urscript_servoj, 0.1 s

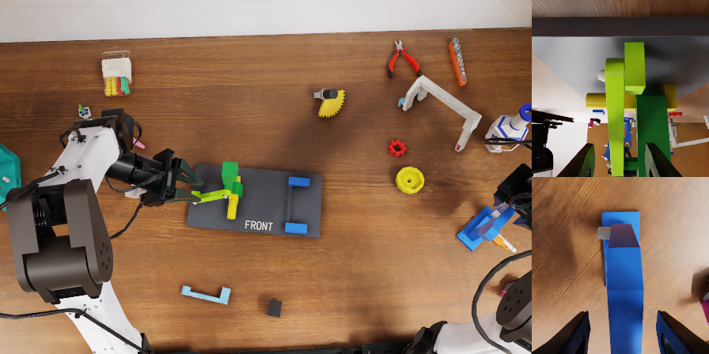R joints -35 97 77 -69 0 16, 251 -427 127, 0 -1 -100, -78 -62 1, 42. L joints 4 116 78 -65 48 -71, 331 153 80, -11 -76 -64, 99 -14 0, 32. Camera 33 35 906, 36 -2 -93, -4 -100 1
servoj([-0.6071, 1.6926, 1.3388, -1.2066, 0.0054, 0.2807]) # right
rq_move(140) # right
servoj([0.0738, 2.0292, 1.3571, -1.1303, 0.8321, -1.2328]) # left
rq_move(168) # left

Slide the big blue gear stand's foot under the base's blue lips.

servoj([-0.6101, 1.7030, 1.3227, -1.1909, 0.0034, 0.2752]) # right
rq_move(141) # right
rq_move(166) # left
